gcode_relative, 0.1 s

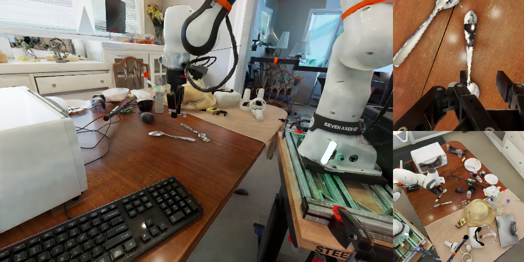R 516 13 110, 0 -3 -100, -11 99 -3, 42. Camera 248 651 356, 25 -87 -42, -95 -31 8

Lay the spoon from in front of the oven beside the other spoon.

G91 G1 X2.0 Y0.1 Z-2.5 A0.0 B0.0 C0.0 S41.8
